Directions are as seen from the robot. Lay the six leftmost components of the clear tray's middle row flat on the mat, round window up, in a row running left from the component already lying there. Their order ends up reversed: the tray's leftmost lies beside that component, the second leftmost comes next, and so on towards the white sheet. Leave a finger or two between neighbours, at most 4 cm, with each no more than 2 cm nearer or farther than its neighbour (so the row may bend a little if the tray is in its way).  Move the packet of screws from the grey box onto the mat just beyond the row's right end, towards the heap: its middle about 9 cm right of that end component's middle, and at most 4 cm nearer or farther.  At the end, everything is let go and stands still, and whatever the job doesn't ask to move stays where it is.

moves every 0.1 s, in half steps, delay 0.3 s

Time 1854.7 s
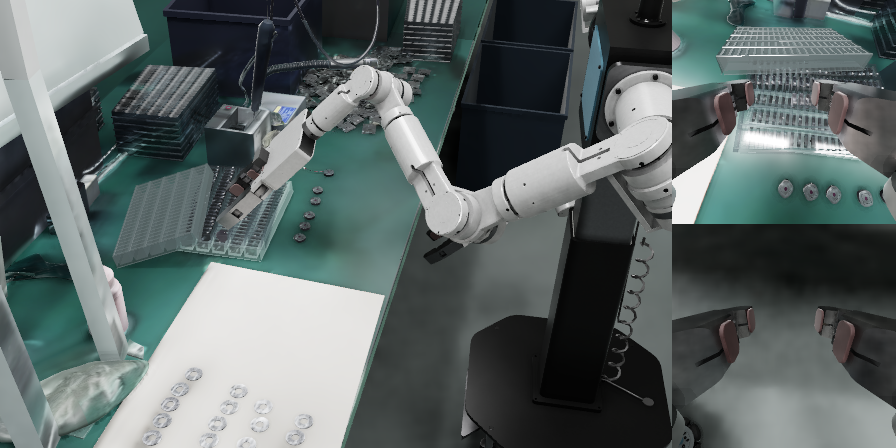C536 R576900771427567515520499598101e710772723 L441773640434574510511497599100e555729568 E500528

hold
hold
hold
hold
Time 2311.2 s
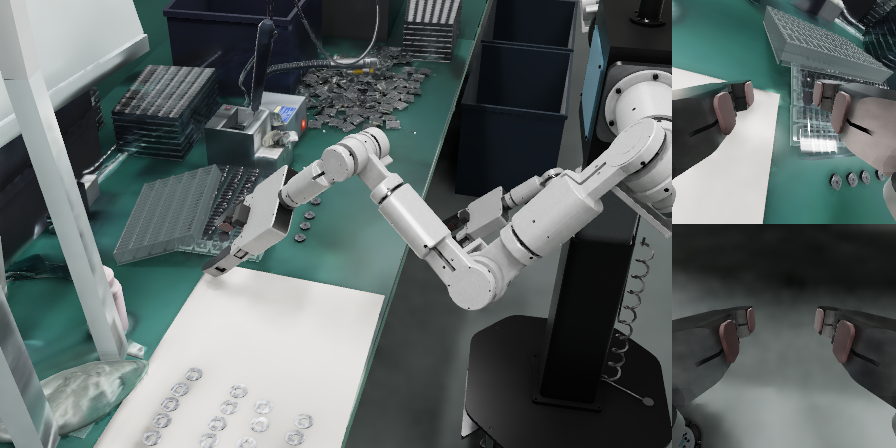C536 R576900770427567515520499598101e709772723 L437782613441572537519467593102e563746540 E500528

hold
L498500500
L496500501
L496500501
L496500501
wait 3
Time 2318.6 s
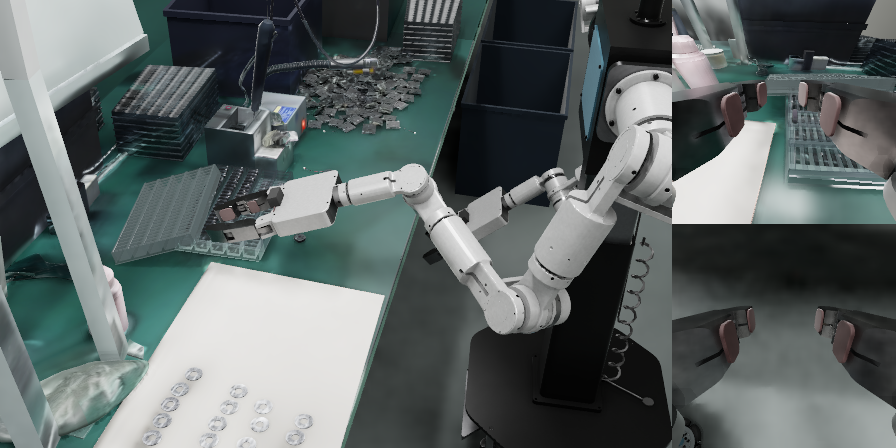C536 R575900770427567515519499598101e709772723 L436768620406531514515501599048e584766543 E500528

L505508505500500508500
L505510503499500506490
L505504505500500512490
L505506507500500512500
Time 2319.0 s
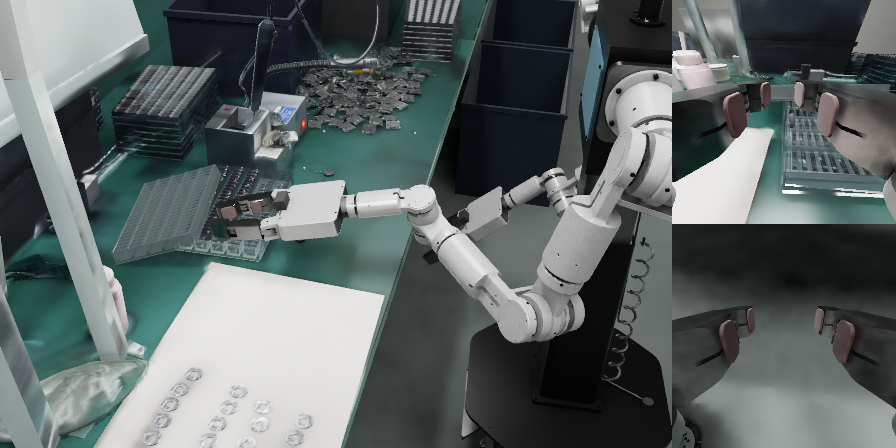C536 R575900770427567515519499598101e709772723 L438771622403522514515502599048e590770541 E500528

L505508505500500510500
L505506505500500508500
L505506505500500508500
L503504504
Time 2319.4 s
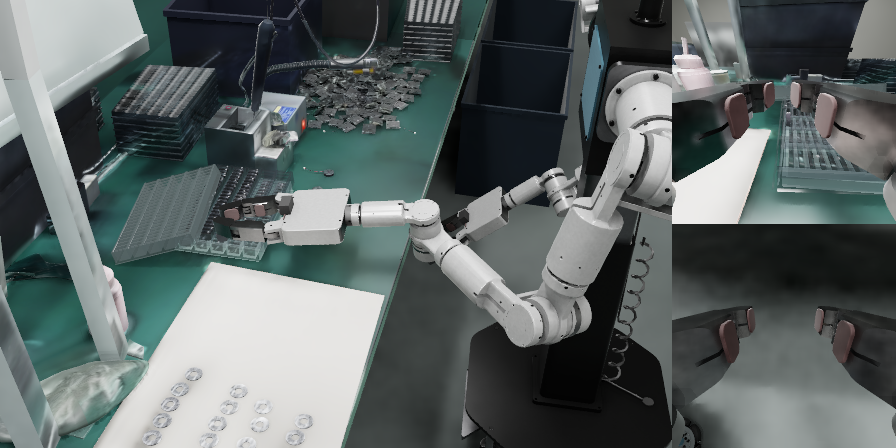C536 R575900770427567515519499598101e709772723 L438770624402512514515503599035e592771541 E500528

L500506500498500502496
L500506500
L500506502500500500506
L500506502
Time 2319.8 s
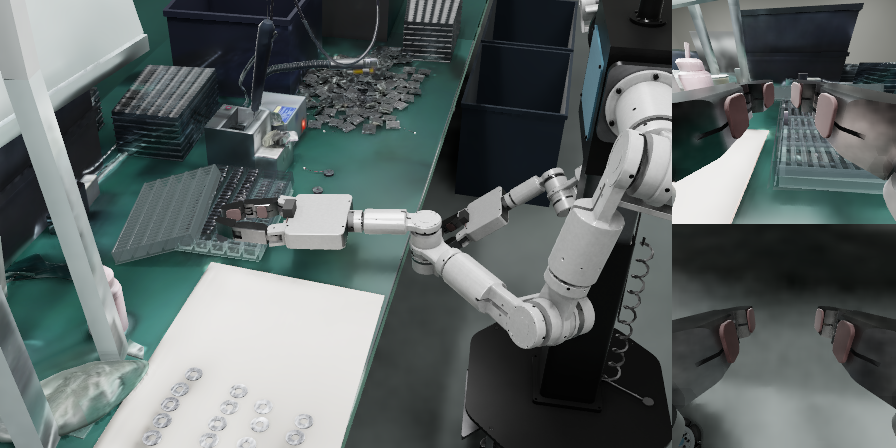C536 R575900770427567515519499598101e709772723 L439771624401508514515504599031e593772541 E500528

L500506502
L500506502500500502500
L500506502500500502505
L500508502
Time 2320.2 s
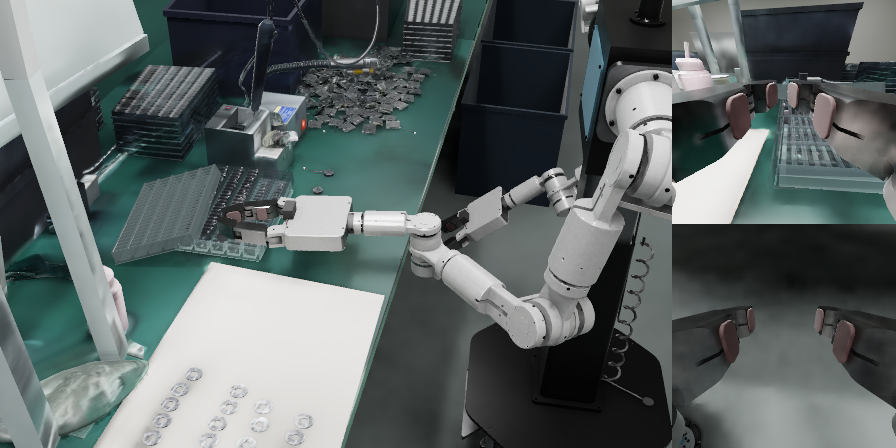C536 R575900770427567515519499598101e709772723 L439772624401508514514504599025e593772541 E500528

L500506502
L500506502
L500504500
L500502500500502502506
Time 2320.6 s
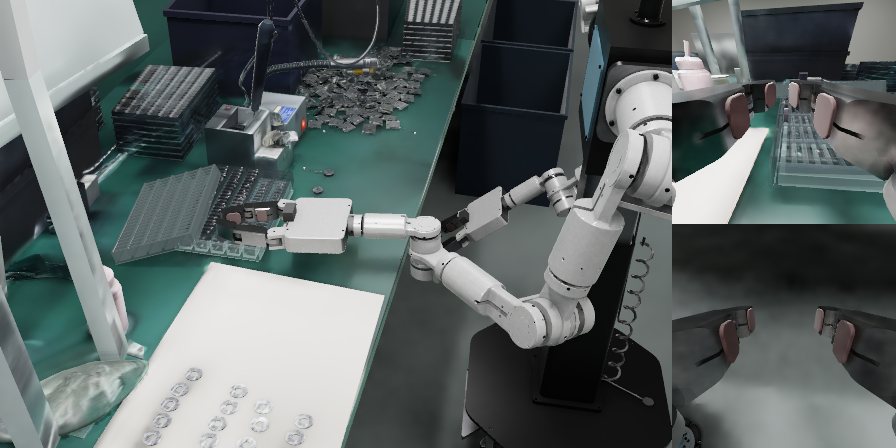C536 R575900770427567515519499598101e709772723 L439773625401507514514504599025e593772541 E500528

hold
hold
hold
hold
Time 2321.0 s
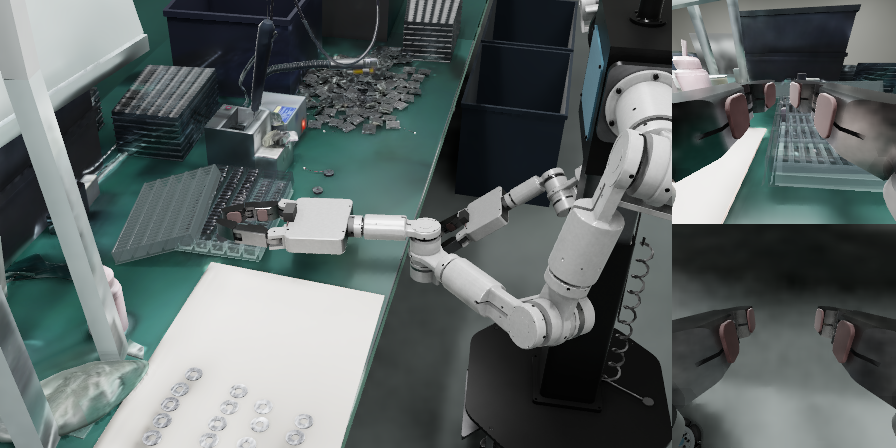C536 R575900770427567515519499598101e709772723 L439774625401507515515503599030e593772540 E500528

L500500500500500500505
hold
hold
hold
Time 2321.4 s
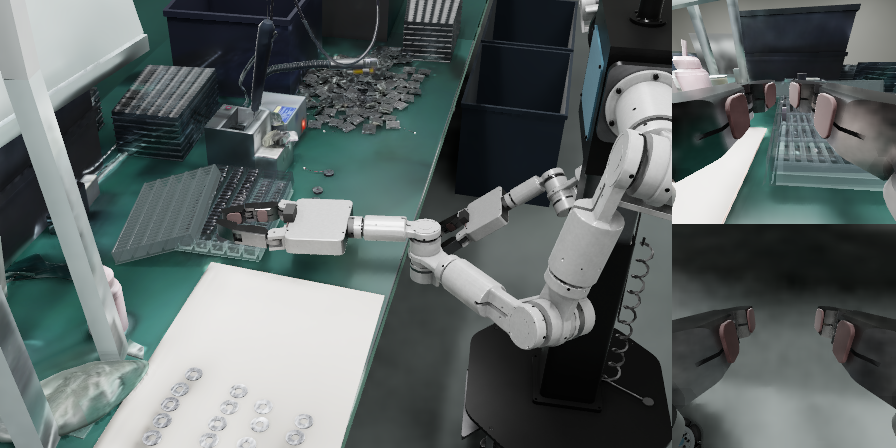C536 R575900770427567515519499598101e709772723 L439774625401507515515504599033e593772540 E500528

hold
hold
L500502500500500500505
hold
